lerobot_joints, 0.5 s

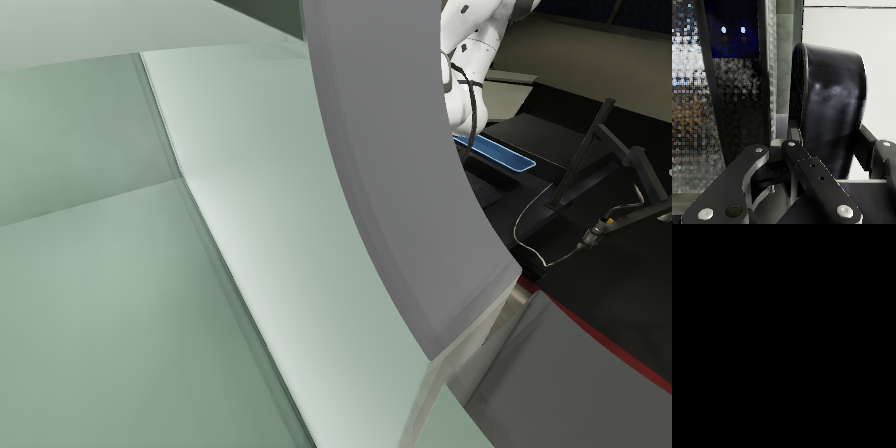R joints 4 -30 16 -149 -121 137 -133, 549 84 657, 95 -31 0, 0 0 100, 44. Camera 886 615 957, -45 -61 -66, -80 60 0
{"j1.pos": 4.2, "j2.pos": -30.1, "j3.pos": 15.6, "j4.pos": -149.4, "j5.pos": -120.8, "j6.pos": 137.1, "j7.pos": -133.0, "grip.pos": 51}

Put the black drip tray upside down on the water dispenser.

{"j1.pos": 4.2, "j2.pos": -29.7, "j3.pos": 15.8, "j4.pos": -149.9, "j5.pos": -121.3, "j6.pos": 136.5, "j7.pos": -132.3, "grip.pos": 5}
